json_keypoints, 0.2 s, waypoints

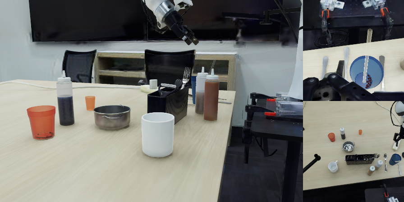R 446 16 258, -71 4 -70, 6 100 0, 88. Camera 144 1145 257, 40 -89 -21, -91 -41 0
{"arm": {"points": [530.8, 11.1, 342.8, 442.7, -38.1, 258.4, 448.8, 69.3, 258.1]}}

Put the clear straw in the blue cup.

{"done": true}
